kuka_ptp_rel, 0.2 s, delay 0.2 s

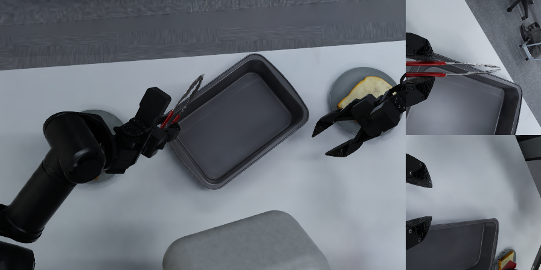R joints -36 -51 44 -65 -16 -42 94, 360 -262 121, -31 63 -71, 80 58 16, 49. L joints -22 41 -27 -122 75 76 31, 426 111 117, 45 -34 -82, -60 -80 0, 23. Camera 156 35 1123, 23 -1 -97, -3 -100 0

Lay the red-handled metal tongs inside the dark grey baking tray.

R: GRIP(50.0)
L: PTP_REL {A1 -5.24, A2 -4.76, A3 -8.31, A4 5.50, A5 -4.13, A6 -2.58, A7 -3.31}
L: GRIP(0.0)
